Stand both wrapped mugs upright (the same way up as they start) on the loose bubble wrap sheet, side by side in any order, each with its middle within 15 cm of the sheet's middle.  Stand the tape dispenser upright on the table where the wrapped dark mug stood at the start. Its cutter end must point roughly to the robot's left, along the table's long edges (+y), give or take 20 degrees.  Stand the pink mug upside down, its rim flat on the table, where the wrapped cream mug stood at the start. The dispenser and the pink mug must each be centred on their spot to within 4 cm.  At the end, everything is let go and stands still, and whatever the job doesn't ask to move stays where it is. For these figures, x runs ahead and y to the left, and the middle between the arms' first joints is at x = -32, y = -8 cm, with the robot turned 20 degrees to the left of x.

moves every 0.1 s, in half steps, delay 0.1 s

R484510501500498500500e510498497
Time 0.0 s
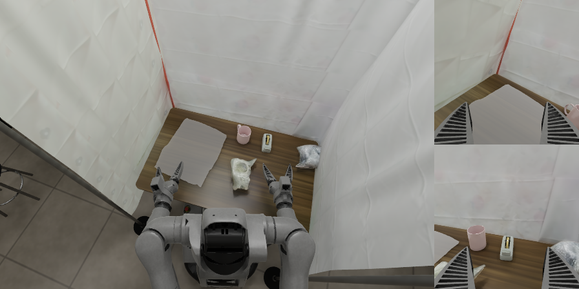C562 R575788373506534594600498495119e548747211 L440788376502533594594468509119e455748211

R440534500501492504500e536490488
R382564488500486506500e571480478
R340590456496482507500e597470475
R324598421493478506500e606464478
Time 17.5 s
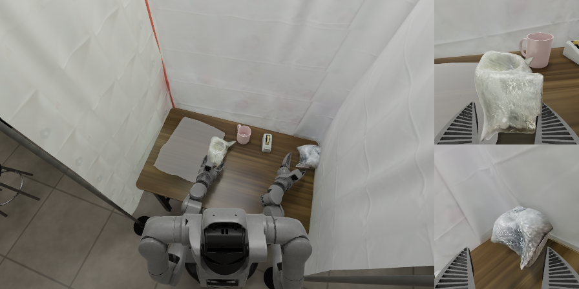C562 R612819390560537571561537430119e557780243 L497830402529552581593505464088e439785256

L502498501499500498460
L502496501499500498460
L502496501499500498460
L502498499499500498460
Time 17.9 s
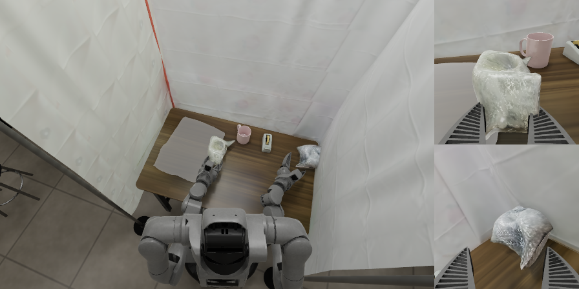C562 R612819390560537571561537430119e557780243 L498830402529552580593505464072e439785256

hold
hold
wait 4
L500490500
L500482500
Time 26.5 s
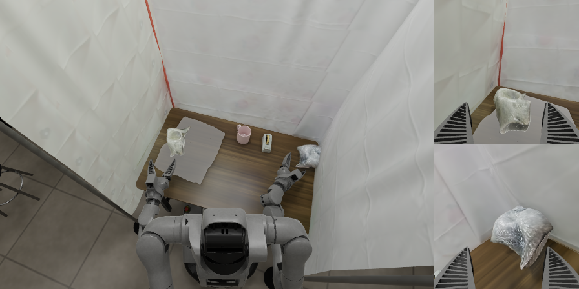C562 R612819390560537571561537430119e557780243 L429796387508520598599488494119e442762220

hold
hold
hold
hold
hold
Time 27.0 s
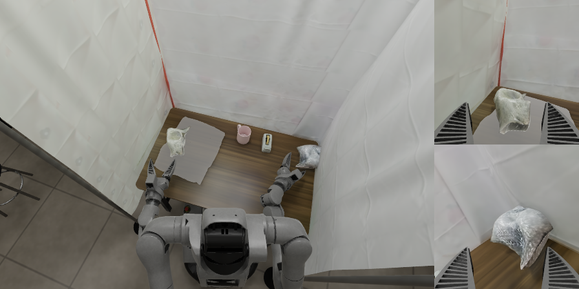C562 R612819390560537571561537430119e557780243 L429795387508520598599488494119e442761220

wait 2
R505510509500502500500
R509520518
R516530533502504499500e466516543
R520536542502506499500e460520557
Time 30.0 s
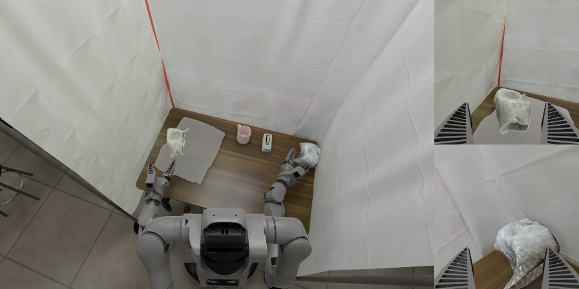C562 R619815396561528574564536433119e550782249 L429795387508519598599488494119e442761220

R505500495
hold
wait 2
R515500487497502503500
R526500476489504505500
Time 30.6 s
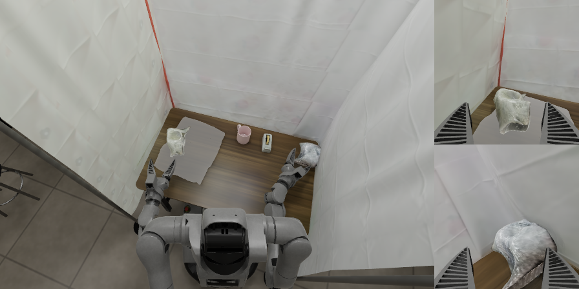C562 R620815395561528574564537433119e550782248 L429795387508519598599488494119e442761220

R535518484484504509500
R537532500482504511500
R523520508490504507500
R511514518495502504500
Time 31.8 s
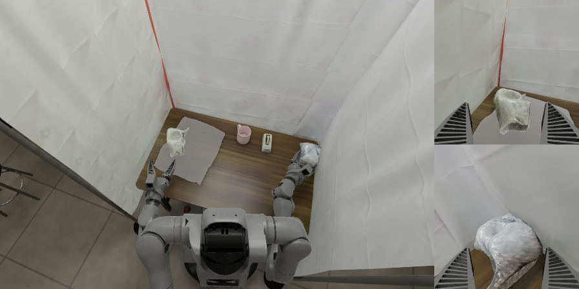C562 R628822394561542567559534426118e552785255 L429795387508519598599488494119e442761220

hold
hold
hold
R502504506498504501460
R502506514498504501460
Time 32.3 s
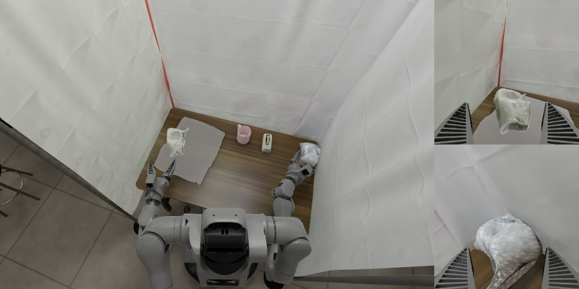C562 R628822394562542567558533426110e551785255 L429795387508519598599488494119e442761220

R499506525501502502460
R496504524500504500460
R494504524500506500460
R492506523501506502460e475504536
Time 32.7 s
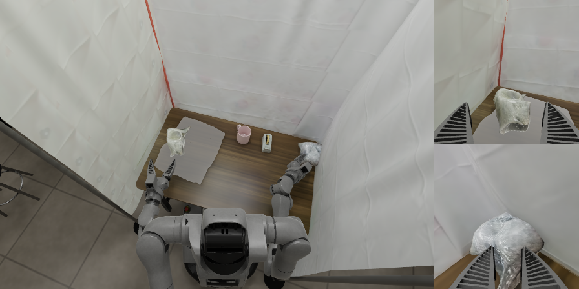C562 R628822397564542564556532424035e550786260 L429795387508519598599488494119e442761220

R492506523501506502473e474502534
R488504522501506502484
R484504523501506502488
R483504521501506502489
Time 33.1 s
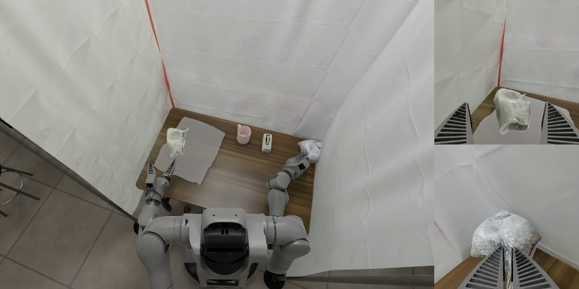C562 R628822400567542561552532421012e546787266 L429795387508519598599488494119e442761220

R483504521501506502490
R486504518501506502491
R488504518501504502492
R488502516500504500494
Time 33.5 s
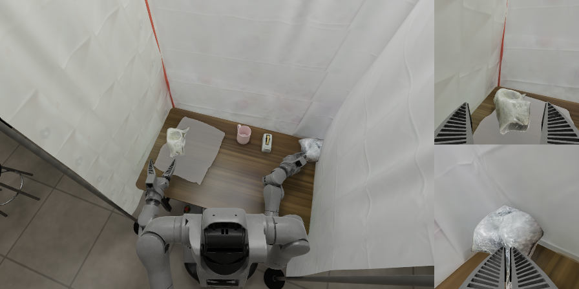C562 R626823403569542558548533419005e544787271 L429795387508519598599488494119e442761220

R490502515
R490496517502504501500
R492496517502506501500e478496527
R492496515e481496522
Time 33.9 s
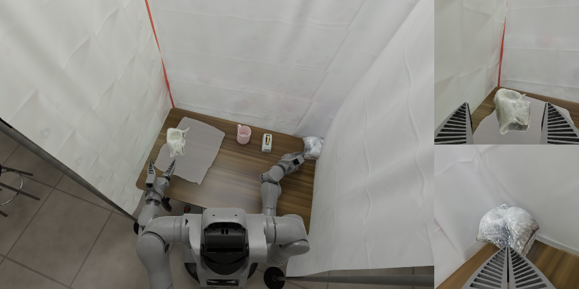C562 R624824405571542556546532417000e542787274 L429795387508519598599488494119e442761220

R494498510
R500496506
R500496506
R499496504
R499498504
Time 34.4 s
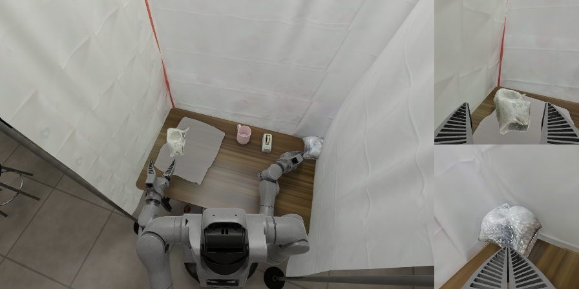C562 R623824406572543555545533417000e540786276 L429795387508519598599488494119e442761220

hold
hold
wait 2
R500492500498498499500
R500484500495498497500
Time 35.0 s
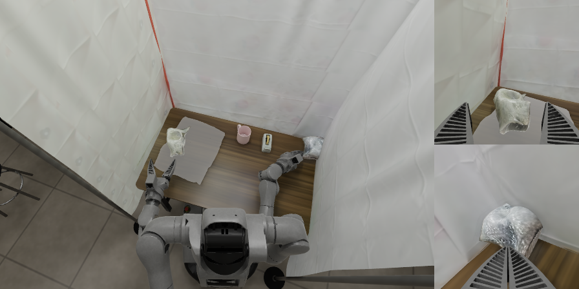C562 R623823407571542556545533417000e540786276 L429795387508519598599488494119e442761220

R502464499489496497500
R503448503482492497500
R513442515477488494500
R523446523473488491500e499498577
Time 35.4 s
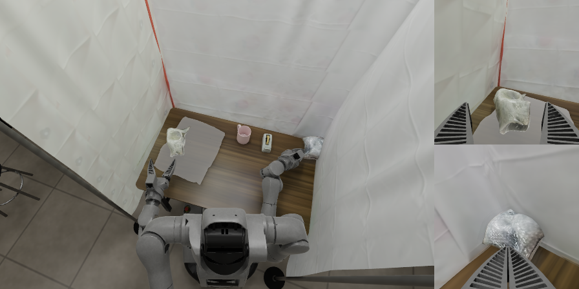C562 R624816407570546554549524416000e542787280 L429795387508519598599488494119e442761220

R534462538470486490500e500492604
R537478552469484492500
R545488558469486492500
R550490559468486490500e537476616
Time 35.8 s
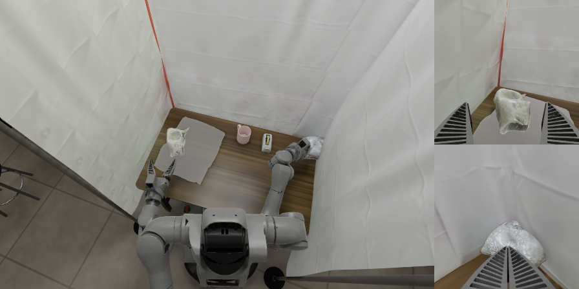C562 R631811413569553550558502418000e545786297 L429795387508519598599488494119e442761220

R532492541482490495500e514478577
R526494534487492497500
R530502531487494497500
R537498529486496496500
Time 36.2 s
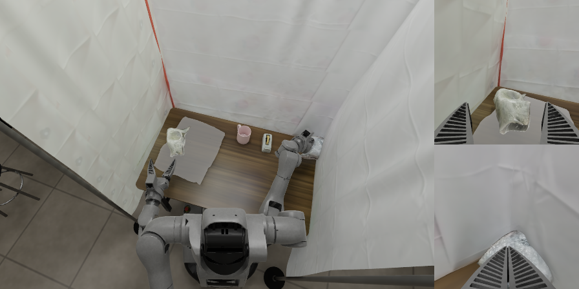C562 R638810421567557547563488423000e550782313 L429795387508519598599488494119e442761220

R526496518491498496500
R520498513495498497500e503488526
R520502513496498499500e500488521
R512506513496498501500
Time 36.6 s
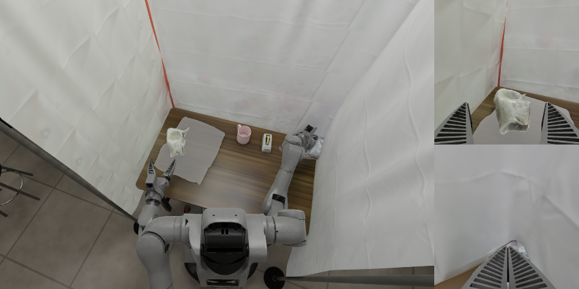C562 R643810425568558545564482425000e553779319 L429795387508519598599488494119e442761220

R512504511496498499500
R514504506
R514502504
R512500505498500499500
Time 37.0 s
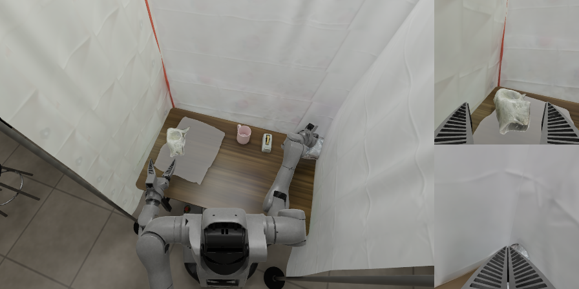C562 R645811428567559545565481427000e555778322 L429795387508519598599488494119e442761220

R512500505
R512502505498500499500
R509500504
R504498501e496496507
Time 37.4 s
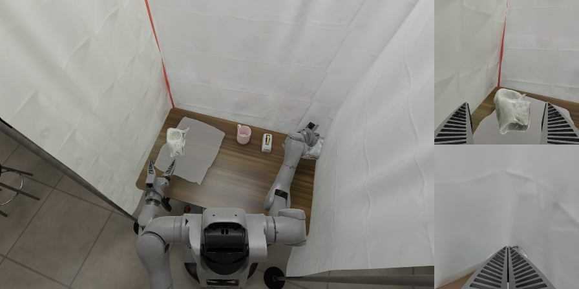C562 R647811429568559544565479427000e556777324 L429795387508519598599488494119e442761220

Re493496504
hold
hold
R503500497
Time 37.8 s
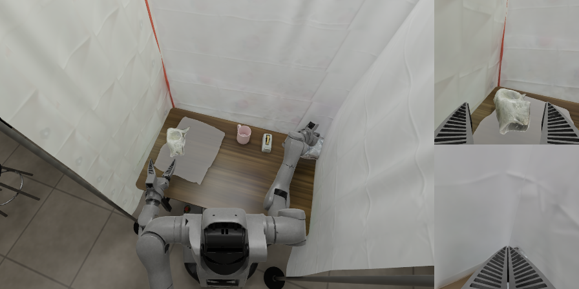C562 R647811429568559544565479427000e556777324 L429795387508519598599488494119e442761220

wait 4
R500506500
R500510500
R501510502
R500514500
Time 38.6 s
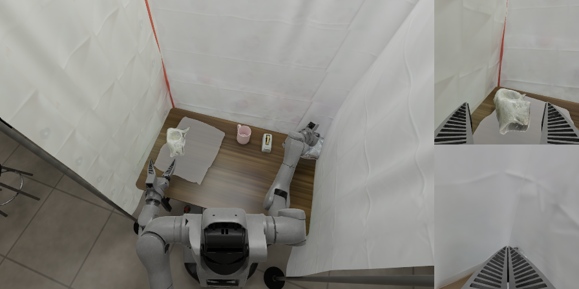C562 R647811429568559544565479427000e556777324 L429795387508519598599488494119e442761220

R502516499
R501514498
R499514498
R500516500
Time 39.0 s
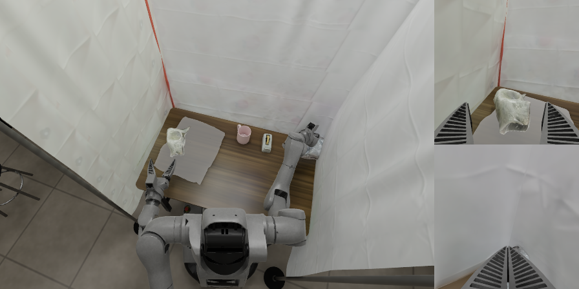C562 R648813429568559544565479427000e556777324 L429795387508519598599488494119e442761220

R500516500
R500514500
R500516500
R499514498
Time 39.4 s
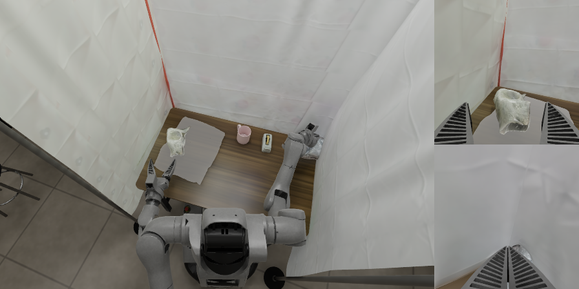C562 R648815430568559544565480427000e556778323 L429795387508519598599488494119e442761220

R499514498
R500516500
R499514498
R499516498
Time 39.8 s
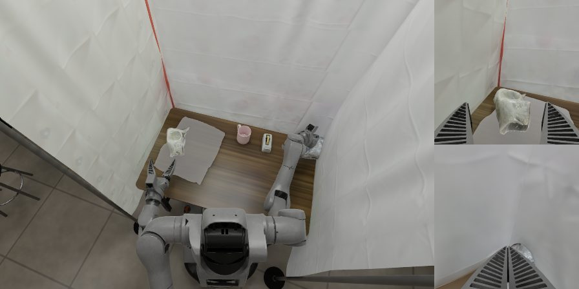C562 R648817430568559544565480427000e556778323 L429795387508519598599488494119e442761220

R500500500
R500500500500500500500
R498500501
hold
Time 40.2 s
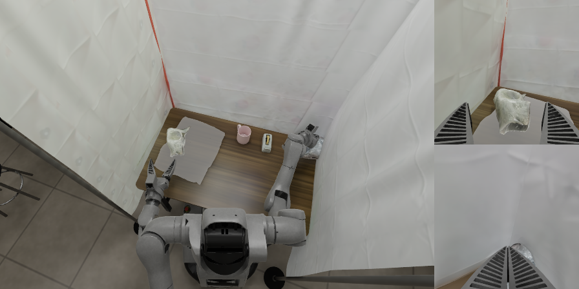C562 R648817430568559544565480427000e556778323 L429795387508519598599488494119e442761220

hold
R496502493
R490504488
R489506482
R486508481
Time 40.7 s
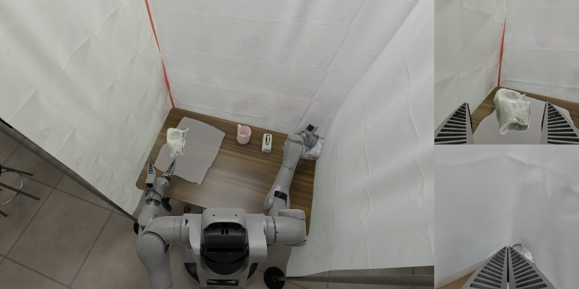C562 R647816429568558545565481426000e555778322 L429795387508519598599488494119e442761220

R486508481
R484506482
R485506483
R485506483
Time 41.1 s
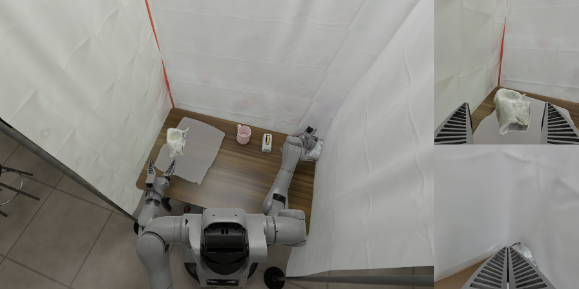C562 R646816426568558544565481426000e554780319 L429795387508519598599488494119e442761220

R484506482
R482506482
R488508489
R489508491
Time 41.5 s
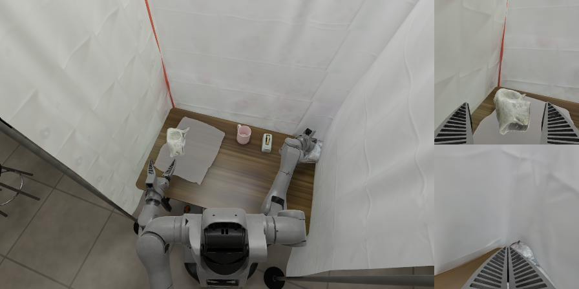C562 R644816423568558544565481426000e552781317 L429795387508519598599488494119e442761220

R488506489
R488506487
R488506487
R488506487
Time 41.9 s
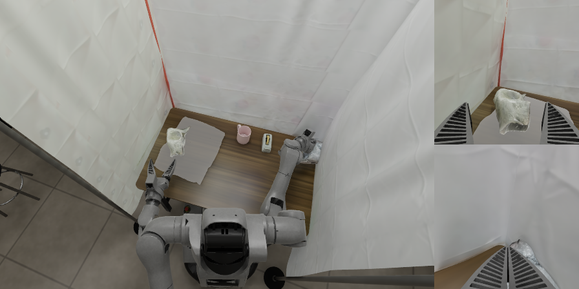C562 R642816422568558544565481426000e551781315 L429795387508519598599488494119e442761220

R488506487
R492506492
R495506495
R495506497
